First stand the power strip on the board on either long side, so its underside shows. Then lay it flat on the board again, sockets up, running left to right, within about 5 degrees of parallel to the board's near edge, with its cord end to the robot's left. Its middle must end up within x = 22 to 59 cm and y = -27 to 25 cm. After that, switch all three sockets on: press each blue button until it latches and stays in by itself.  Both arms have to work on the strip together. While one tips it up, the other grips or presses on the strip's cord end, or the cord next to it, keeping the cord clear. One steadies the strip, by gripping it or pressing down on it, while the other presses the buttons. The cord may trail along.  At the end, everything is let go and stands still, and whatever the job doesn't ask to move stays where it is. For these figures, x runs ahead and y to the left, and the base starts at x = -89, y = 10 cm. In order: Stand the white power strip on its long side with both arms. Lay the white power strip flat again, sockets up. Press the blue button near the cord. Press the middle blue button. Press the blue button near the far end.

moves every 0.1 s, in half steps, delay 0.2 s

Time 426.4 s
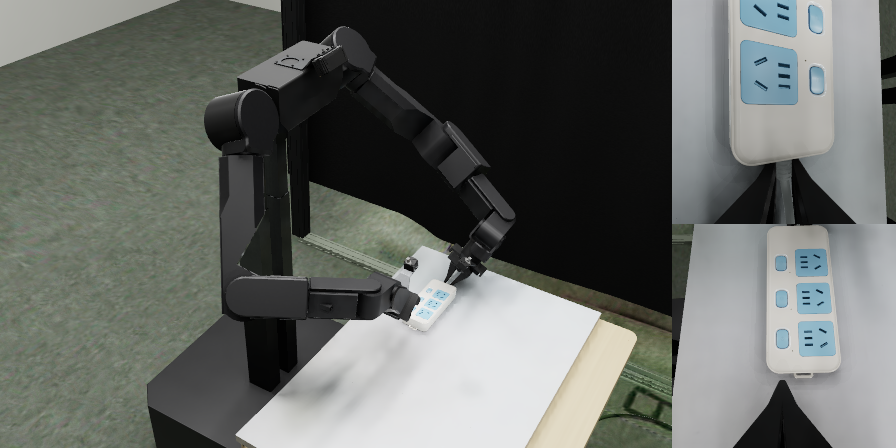C534 R545793580533580550582501443000e458743534 L574803616443581483425458551011e580730683

R494486490506500494500
R491488489
R496486493504498495500
R494486494506498494500
R494490490
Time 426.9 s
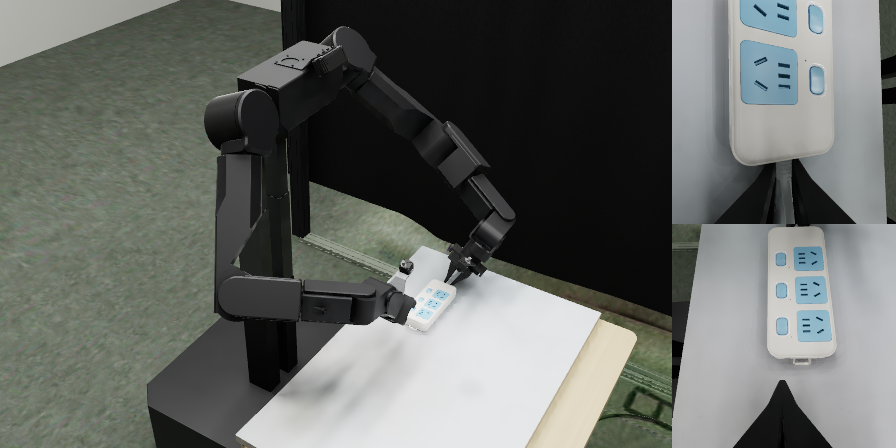C534 R543792577535577554582502443000e455741532 L574803616443581483425458551011e580730683

R496492493502500499500
R500492500
R503492505
R503492505
R502492503
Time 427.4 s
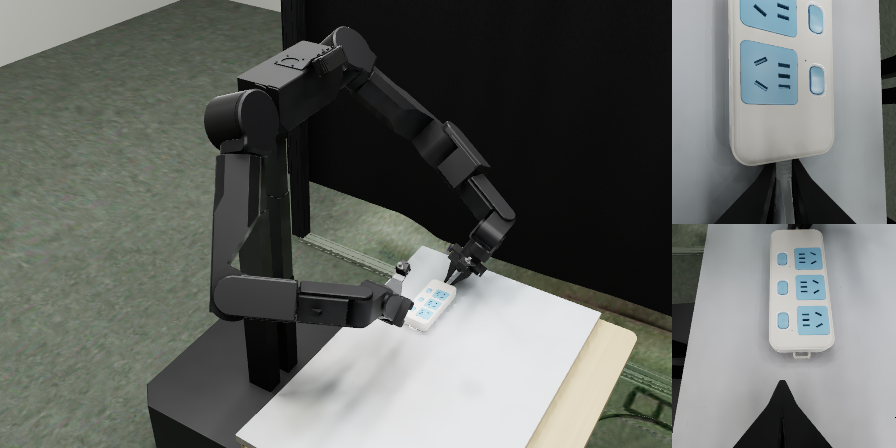C534 R541791575536575555583501444000e453740531 L574803616443581483425458551011e580730683

R502492503
R502494503
R502494503
R502496503
R502496503
R502496503
R501496502
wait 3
R499496498500500500540 L500498500500500500515
R498492497500500500540 L500496500500500500515
R498488492499500498540 L502492499500500500513
R494484487499500498540 L505490501
R494482487500500500540 L511484503
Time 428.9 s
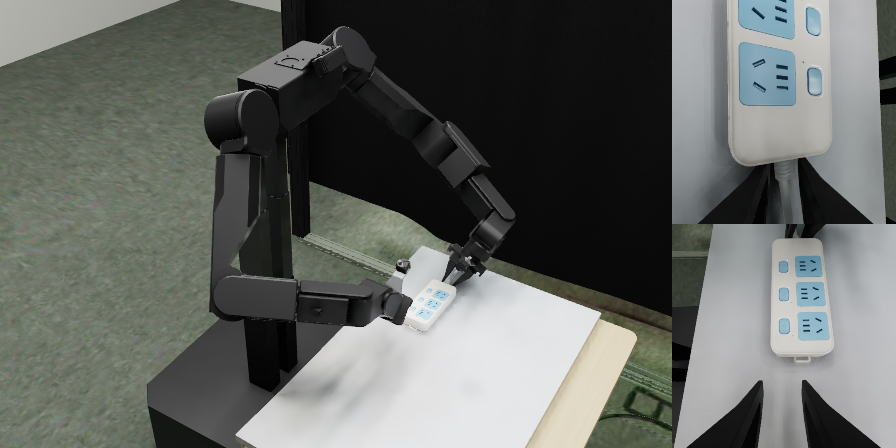C534 R541789576537574556583501444036e453740531 L573803615443580483425457551022e580730683

R494484487498500501540 L516478504
R494484487497500499526 L528460508
R494482487499500498512 L535444512
R494482487 L539444518
R496488489 L532452518
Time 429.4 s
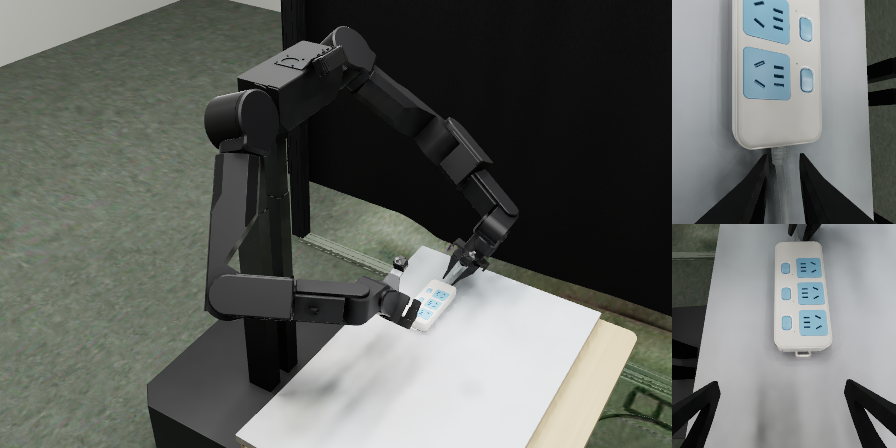C534 R540786574537574557583502444097e451738529 L576798616442579483425456550024e582727684

R498488492 L521464515
R500492493 L512478509e515472505
R500492493 L511480507e514474503
R502494492 L514478508
R502494492 L514476508
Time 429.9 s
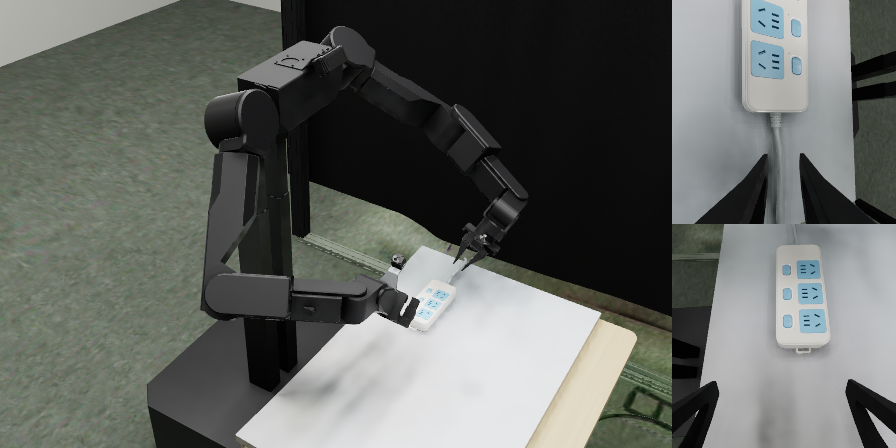C534 R538784573536574557583502444098e449737528 L581790620442580483425457550024e586720688

R502494492 L511480507
R502492492 L511482507
R502492492 L510482505
R502492492 L511482507
R502492492 L510484505
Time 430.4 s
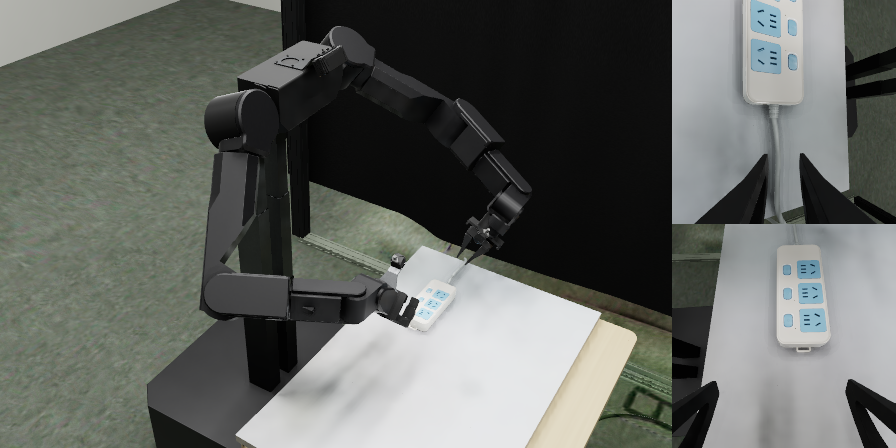C534 R538784573536574557583502444098e449736528 L583786621443580483425457550024e588717689

R504494491 L507488503
R505494492 L503492501
R505496492 L503492501
R503496493 L504494502
R501498495 L504494502
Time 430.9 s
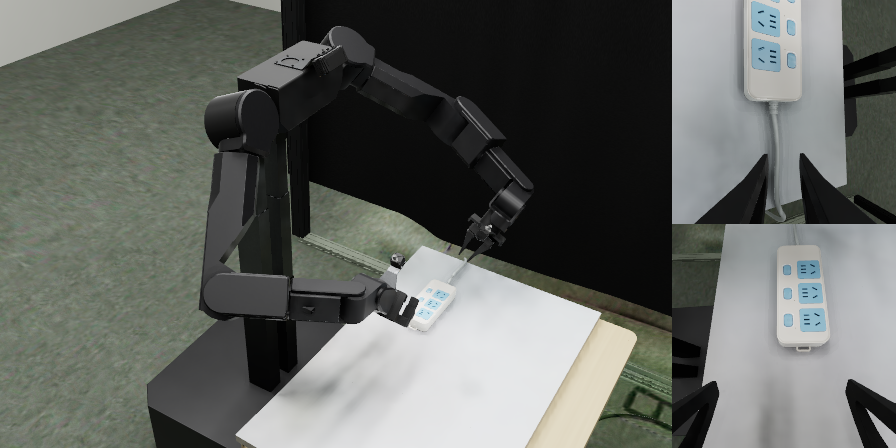C534 R538783573536574557583502444098e449736528 L584784622443580483425457550024e588715690

R500500496 L504494502
L502496499
hold
hold
hold
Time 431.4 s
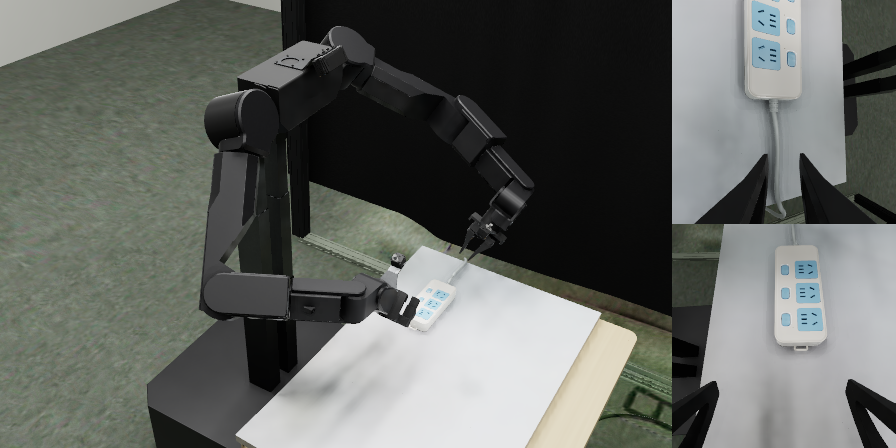C534 R538783572537574556583502444098e449736528 L585784622443581483425458551024e589715690

hold
hold
hold
hold
hold
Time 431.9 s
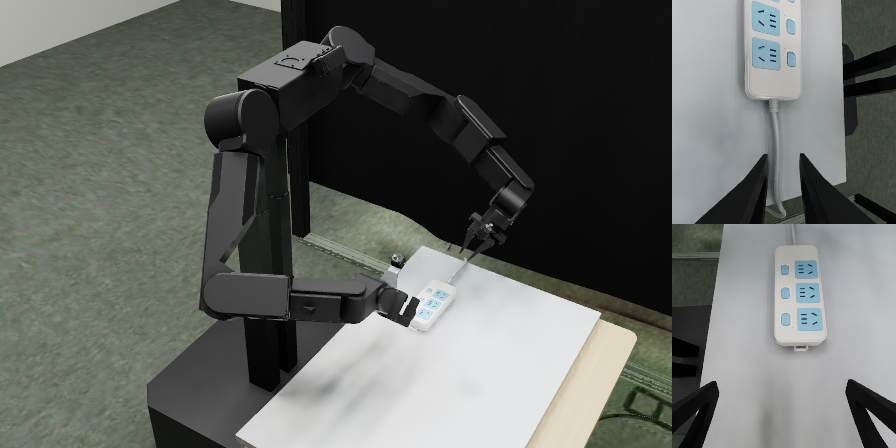C534 R538783572537574556583502444098e449736528 L585784622443580483425458551024e589715690

hold
hold
hold
hold
hold
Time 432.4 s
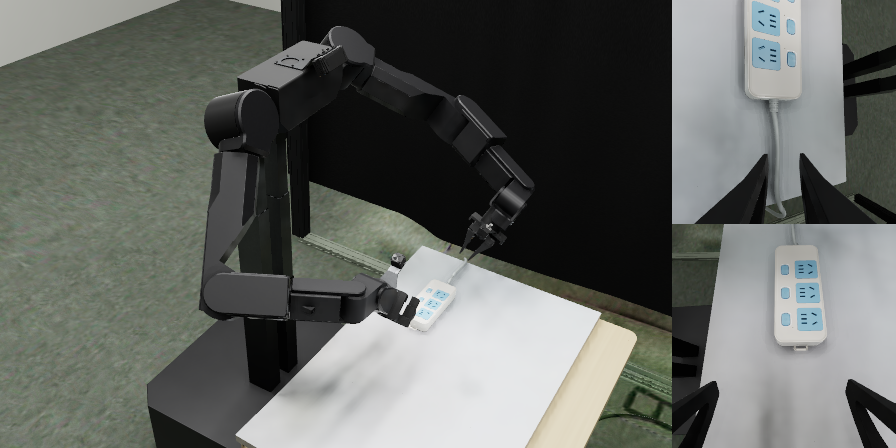C534 R538783572537574556583502444098e449736527 L585784622443581483425458551024e589715690

done
